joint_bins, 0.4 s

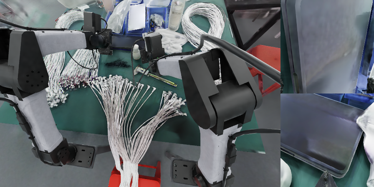R joints 26 129 79 15 5 3, 537 -11 38, 78 28 -56, 35 -94 1, 0. L joints -5 129 91 -7 -2 -92, 583 207 39, 69 -5 -72, 72 -4 69, 79. Camera 86 -56 522, 38 10 -92, 12 -99 -6

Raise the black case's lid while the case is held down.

128 128 128 128 128 128 0 128 121 132 135 128 128 216
